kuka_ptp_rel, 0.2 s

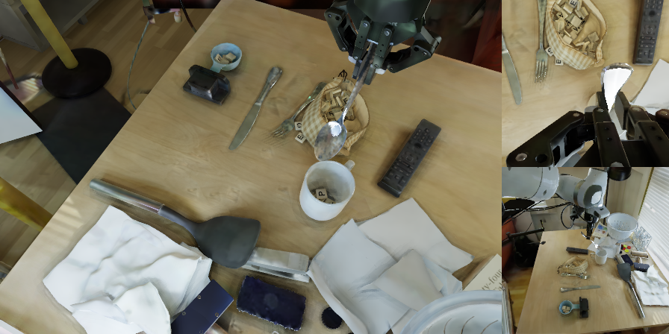R joints -27 32 46 -95 -19 114 60, 632 153 257, -9 9 -99, 56 83 2, 15. Camera 961 -1 596, -47 0 -88, 0 100 0

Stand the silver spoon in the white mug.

PTP_REL {A1 1.75, A2 3.16, A3 -0.48, A4 5.55, A5 0.01, A6 -3.55, A7 -0.64}
GRIP(0.2)
